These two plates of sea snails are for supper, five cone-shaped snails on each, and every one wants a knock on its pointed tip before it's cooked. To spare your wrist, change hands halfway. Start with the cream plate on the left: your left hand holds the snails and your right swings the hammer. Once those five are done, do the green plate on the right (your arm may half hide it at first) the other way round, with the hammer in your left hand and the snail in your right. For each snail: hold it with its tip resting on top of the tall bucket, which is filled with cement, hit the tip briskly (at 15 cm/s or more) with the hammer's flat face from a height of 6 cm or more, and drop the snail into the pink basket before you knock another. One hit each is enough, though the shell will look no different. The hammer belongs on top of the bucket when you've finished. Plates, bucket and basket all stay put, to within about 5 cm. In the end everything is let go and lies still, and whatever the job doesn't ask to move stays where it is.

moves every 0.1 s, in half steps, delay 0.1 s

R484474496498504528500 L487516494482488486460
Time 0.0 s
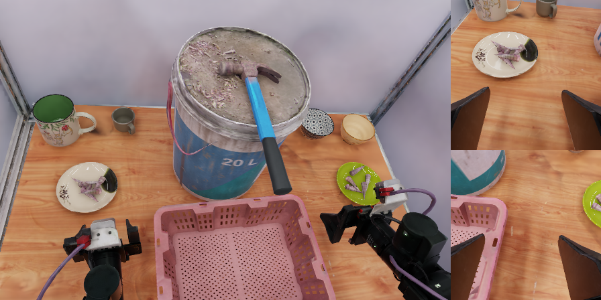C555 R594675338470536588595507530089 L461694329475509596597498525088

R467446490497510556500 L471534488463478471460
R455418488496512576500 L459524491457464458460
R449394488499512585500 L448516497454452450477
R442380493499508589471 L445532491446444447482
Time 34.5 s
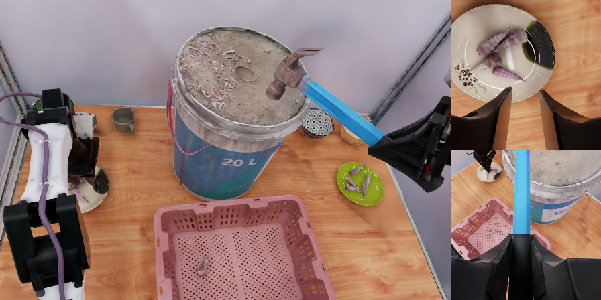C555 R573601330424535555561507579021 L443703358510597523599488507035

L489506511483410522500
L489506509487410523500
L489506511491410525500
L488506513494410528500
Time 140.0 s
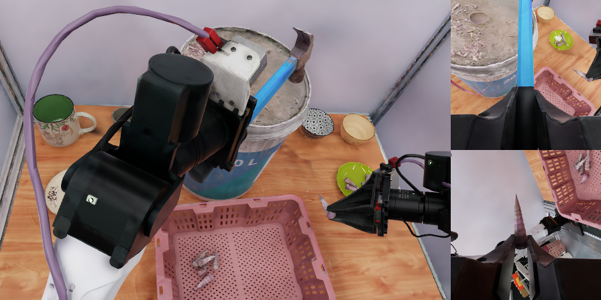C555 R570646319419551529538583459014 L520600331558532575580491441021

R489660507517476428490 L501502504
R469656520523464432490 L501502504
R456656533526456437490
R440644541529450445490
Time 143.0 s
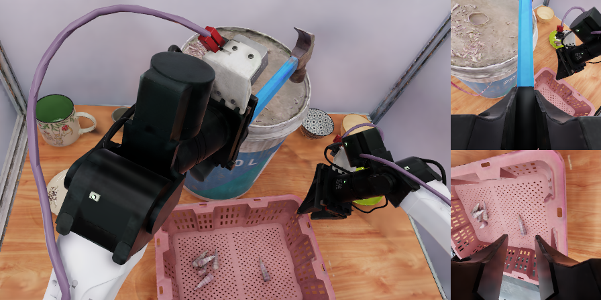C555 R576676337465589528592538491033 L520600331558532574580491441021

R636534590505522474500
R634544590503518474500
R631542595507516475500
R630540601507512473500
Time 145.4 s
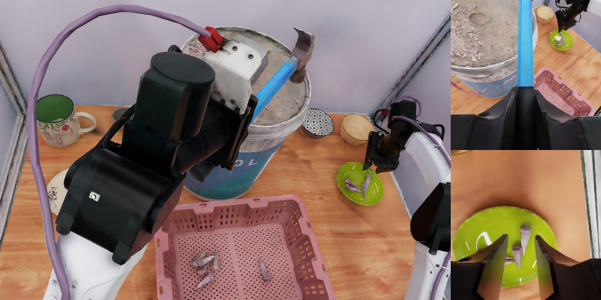C555 R645709392518592535597491476033 L520600331558532574580491441021

R504498497
R502496498
R500496500
hold
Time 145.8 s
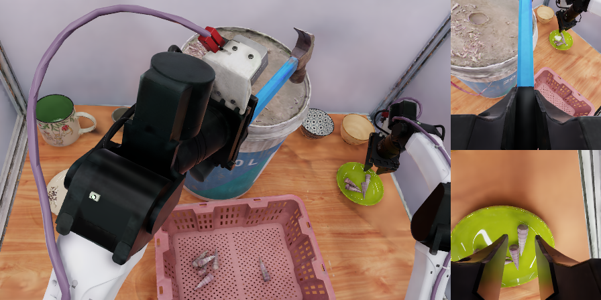C555 R646710392518592534596490475033 L520600331558532574580491441021

R498496500
R498496500
R498496500
R498496502
R498496502
R500496502
R498506498498498502500
R499516494494496503500
R499526494494496501500
R499536494494498503500
R497544494496498503500
R499548496
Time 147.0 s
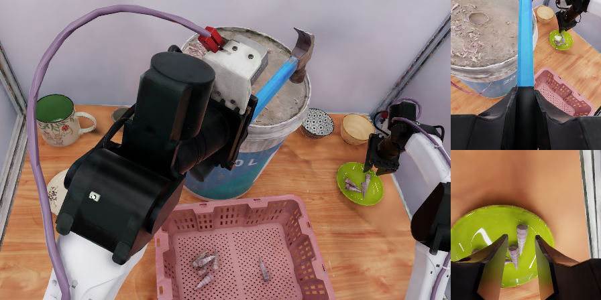C555 R646711391518593533596490476033 L520600331558532574580491441021

R498544500
R499532504
R499524508
R499524504
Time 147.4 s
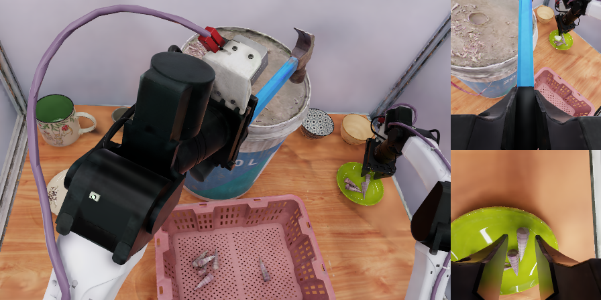C555 R646715390518593532597490476033 L520600331558532574580491441021

R500520502
R498520502
R498520500496498501485
R498520500496498501485
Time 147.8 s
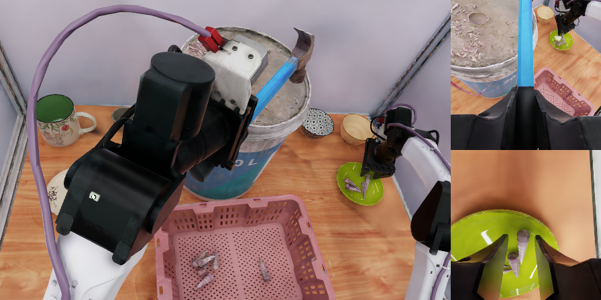C555 R646715390518593533596490476032 L520600331558532574580491441021

R498520500496498501488
R498516500
R498510502
R500508502
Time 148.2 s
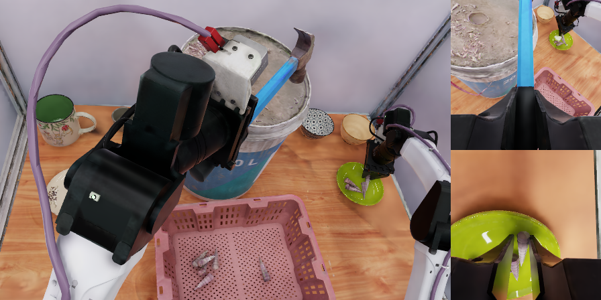C555 R646716390518593532597490477019 L520600331558532574580491441021

R500508502500500502482
R500508500500500502482
R500508498498500502487
R500508498498500500487
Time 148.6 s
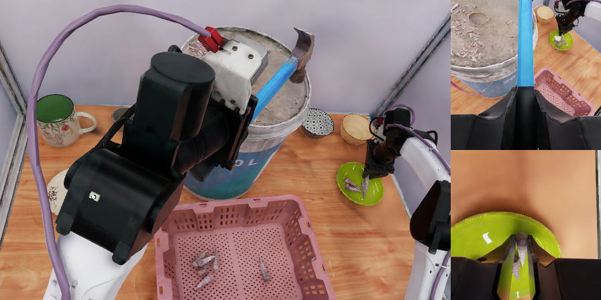C555 R646716391517593533597490477015 L520600331558532574580491441021

R500506498498502500487
R500506498
R500506498
R500506498
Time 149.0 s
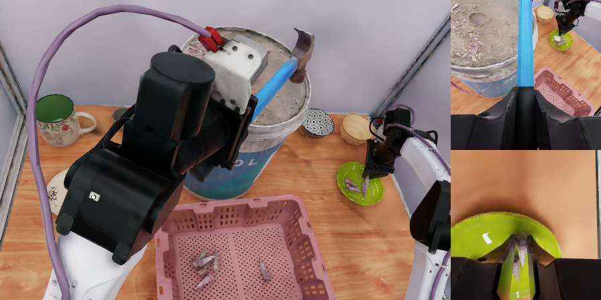C555 R646716391517593533597491477015 L520600331558532574580491441021

R500506498
R500506498
R500506498
R500506498
R500506498
R500506498
R500506498
R500506498
R500506498
R500506498
R502496500502500500490 L499494520502492498490
R502486502504500499490 L499488540506486497490
R502464502 L499488556509480495490
R502442500 L501488571511476495490
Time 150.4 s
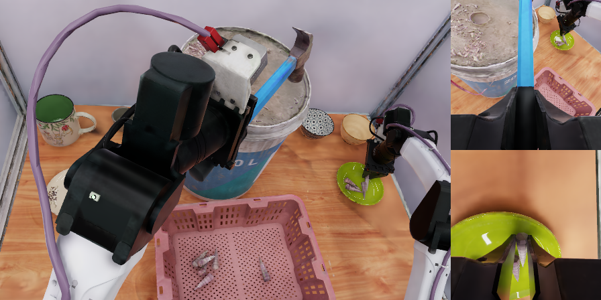C555 R646717391517593532597491477015 L520600332557532575581491442021

R496400503514506498490 L506492577511476495490
R489358505527512495490 L510496578509478495490
R479308507551524492490 L511494560507484495490
R468256510574532489490 L507490543507488495490
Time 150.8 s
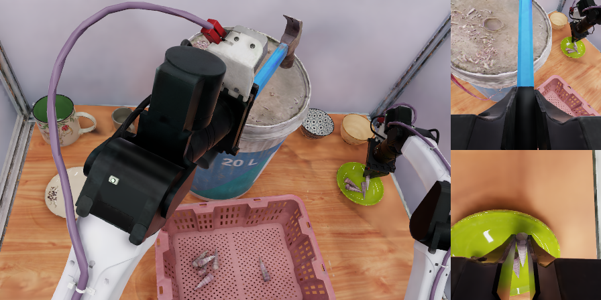C555 R646714391517593533596491475015 L520601340550532580586493449021

R459226509594540492490 L504482529507492493490
R443220519607540495490 L504474519509494493490
R434244510606538503490 L504474519509494493490
R432272497599536511490 L504474519509494493490
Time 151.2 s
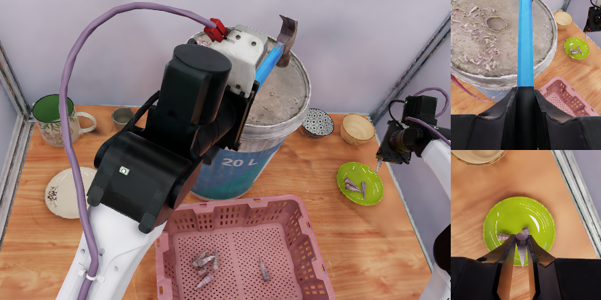C555 R640683389527576558591499458015 L520603342549533581587492451021

R429290487594534518490 L504478517509494493490
R426292481592530524490 L504486515506496497490
R418288476591526532490 L503496508
R415284471592524538490 L503504506
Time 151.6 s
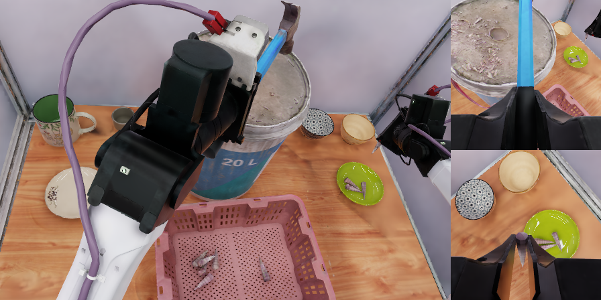C555 R628661388532553579585522451015 L521599343548527583588492452021

R409288468587518543490 L502506502
R404298466581514547490
R398310465574508550490
R392318464568504553490
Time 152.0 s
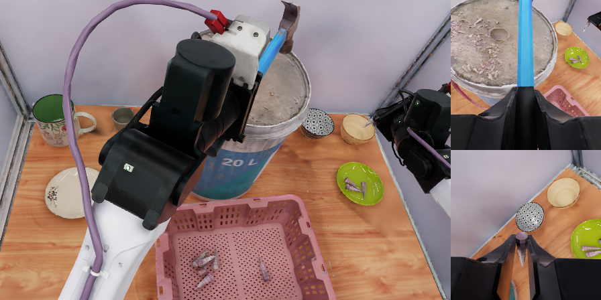C555 R613639386529530591576551459015 L521600344547528584588492453021

R379320467563498556490
R371314466561496558490
R369332469557492558490
R370368475546490554490
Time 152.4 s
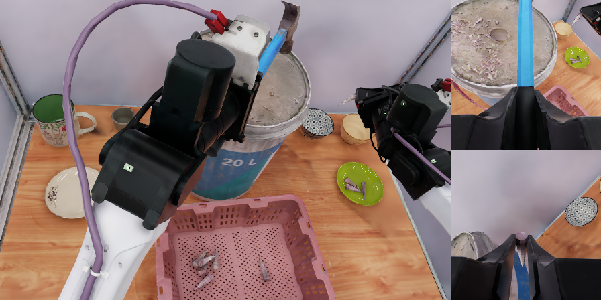C555 R591622384521515597564573475015 L521600344547528584588492453021

R390418480535490545490
R408442482527492538490
R440450480524494531490
R465454477521498527490
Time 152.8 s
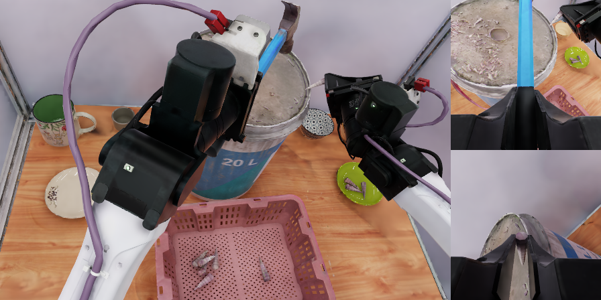C555 R572618385512508599552584487015 L521600344547528584588492453021

R485458478519500523490
R491470477516500518490
R493488477514500514490
R495496477512500514490 L498496498
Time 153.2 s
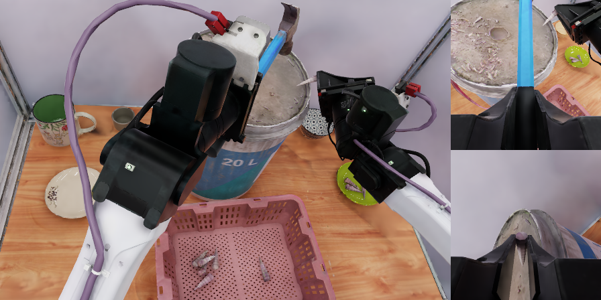C555 R568618385511504599547588491015 L521600344547528583588492453021

R497500475513500512490 L498494498
R499494474513500512490 L498496498
R500500472507498505490 L498494498
R500506470502498500490 L498496498
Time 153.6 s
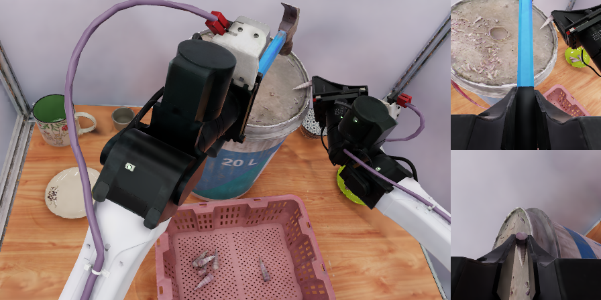C555 R568622386512501599542590494015 L521600344547529583588492453021

R500506470 L498496498
R500504470497498496490 L498496498
R500504470495498495490 L498496498
R500504470495498495490 L498496498
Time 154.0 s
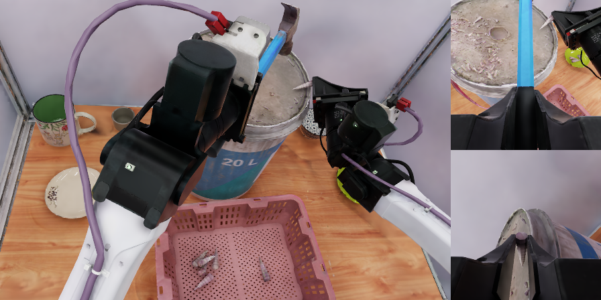C555 R568622386512499599541591496015 L521600344547529583588492453021

R500504470495498495490 L498496498
R500504470495498495490 L498496498
R499504474495498493490 L498496498
R498502482495496493490 L498496498
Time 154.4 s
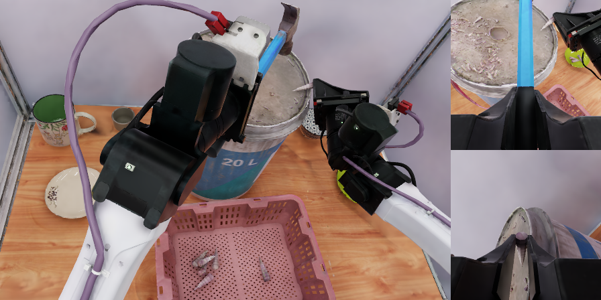C555 R568622384512499599541591496015 L521600344547528583588492453021

R497502492497498496490
hold
hold
hold
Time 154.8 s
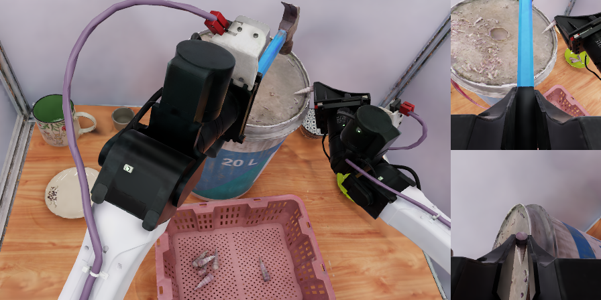C555 R568622382512501599542591494015 L521600344547528584588492453021

hold
R498506502 L515498492500504498490
R498512502 L528496483500510498490
R498514500 L539496479500512498490
R500516500 L541496475500514498490
R500516502 L535494478500512498490
R500516502 L527494481500510498490
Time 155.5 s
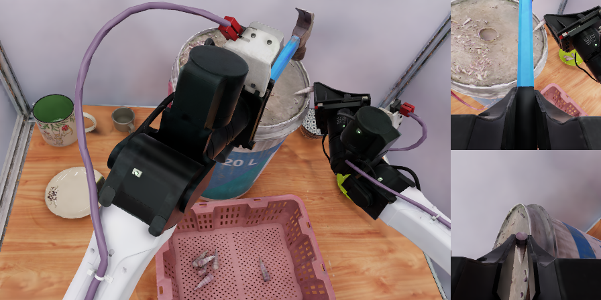C555 R568622382512500599542591495015 L526600341551528581586492449021

R500516502 L518494488500506498490
R500516502 L511494491
R500516502 L512540502489504505490
R500518502 L513586512478502511490
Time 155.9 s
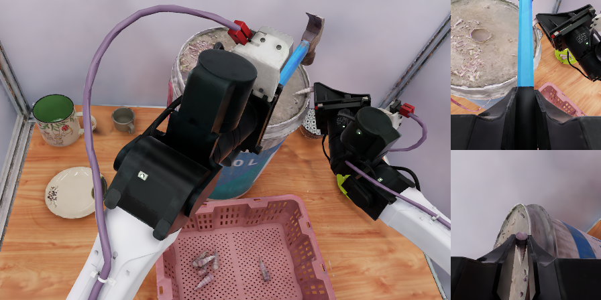C555 R568622382512500599542591495015 L528600340553528580584492447021

R500518502 L514632516467502518490
R500518502 L516666518457502523490
R499518504 L511584509476502511490
R499516504497500496490 L504488499500502498490
